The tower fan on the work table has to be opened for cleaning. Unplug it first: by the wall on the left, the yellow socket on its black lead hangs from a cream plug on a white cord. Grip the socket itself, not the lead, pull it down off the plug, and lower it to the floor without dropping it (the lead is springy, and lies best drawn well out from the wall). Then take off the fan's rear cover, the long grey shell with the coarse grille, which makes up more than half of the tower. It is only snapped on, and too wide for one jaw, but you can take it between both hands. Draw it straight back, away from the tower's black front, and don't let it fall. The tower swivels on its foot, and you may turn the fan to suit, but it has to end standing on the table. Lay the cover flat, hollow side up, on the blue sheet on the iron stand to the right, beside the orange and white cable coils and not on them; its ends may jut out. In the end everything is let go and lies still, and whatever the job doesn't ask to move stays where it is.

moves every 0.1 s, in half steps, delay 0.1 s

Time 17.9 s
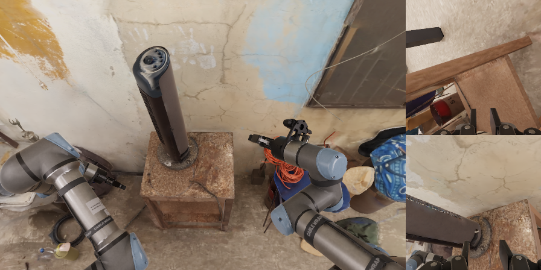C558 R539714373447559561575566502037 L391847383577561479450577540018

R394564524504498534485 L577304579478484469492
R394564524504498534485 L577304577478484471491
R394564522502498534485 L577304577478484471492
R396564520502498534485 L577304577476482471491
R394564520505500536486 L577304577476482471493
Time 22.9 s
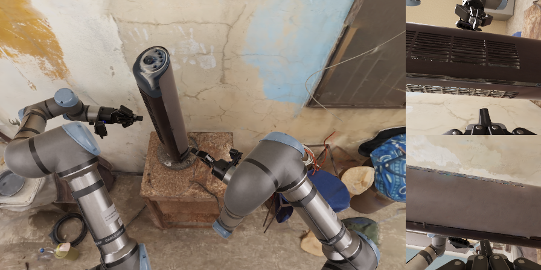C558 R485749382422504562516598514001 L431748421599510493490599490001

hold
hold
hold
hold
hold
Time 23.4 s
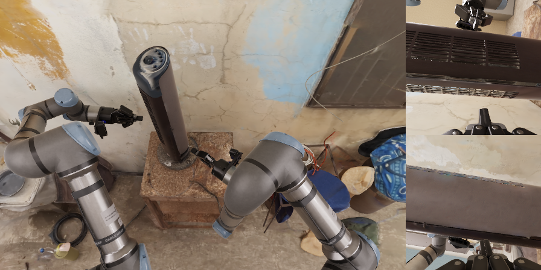C558 R485749382422504562516598514001 L431748421599510493490599490001

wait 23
R491500505 L511502507
R485500508 L524504515
R468502518 L545508520
R455502528 L566510524
R444504537 L579512516
R435504547500502500500 L588512507
R436502551 L584510495
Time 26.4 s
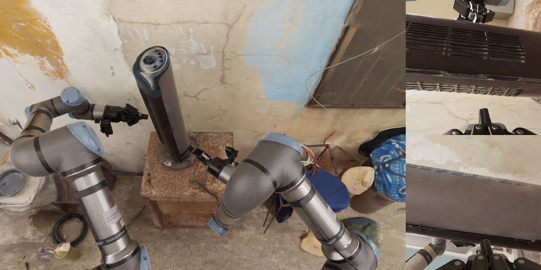C558 R480749386422504562516598514001 L439749424599510493490599491001

R436502555 L581508484
R446502549 L568502479
R453502544 L557500476
R464502535 L544498478
R471500528 L534498480
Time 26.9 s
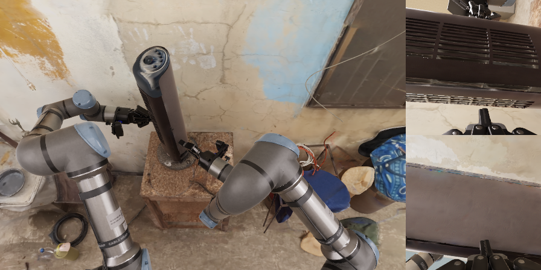C558 R471750393422504563516598514001 L449750422599510493490599490001

R482500518 L522498485
R489500511 L515498490
R495500507 L509498495
R499500504 L505498495
L505498495
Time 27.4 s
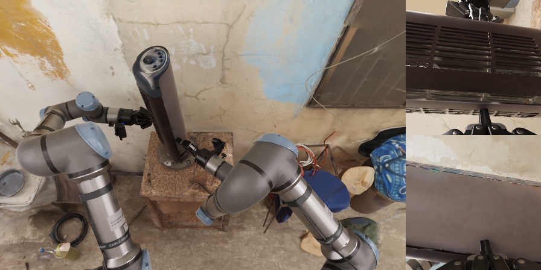C558 R469750395422504563516598514000 L451750421599510494490599491000

L505498493
L505498493
L505498493
L505498493
L505498493
L505498493
L505498493
R501500504 L506498497
R505500505 L508498499
R509502511 L515500504
R516502516 L522500511
R524496511 L516496518
R526490501 L509492523
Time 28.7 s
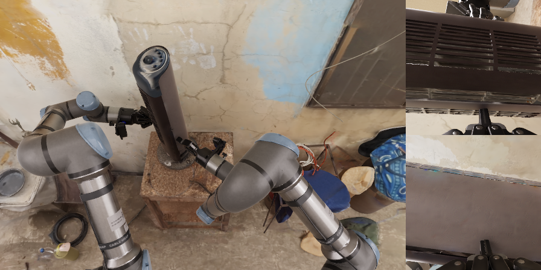C558 R470750396422504563516598514000 L452750422599510494490599491000

R521452493 L498454518
R515414488 L490418517
R506354487 L485360510
R499308490 L484310504
R493270491 L484270500
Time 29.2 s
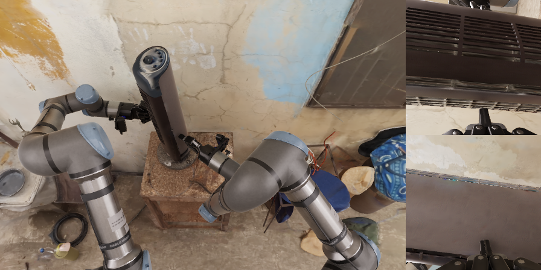C558 R473738395422504563516598513000 L452738424599509493490599490000

R491248489 L483248496
R491234489 L485234494
R491228489 L485228492
R489240491498500502500 L487240490
R489254491 L488254487
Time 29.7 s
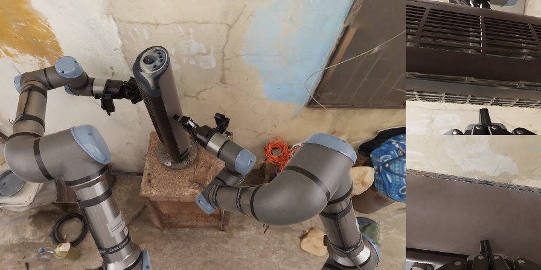C558 R471700394422505563517598513000 L450700424599509493490599490000

R486306500 L496308482498500502500
R484354504 L503358479
R485408508 L508410481
R487446510 L508448483
R491470507 L507472489
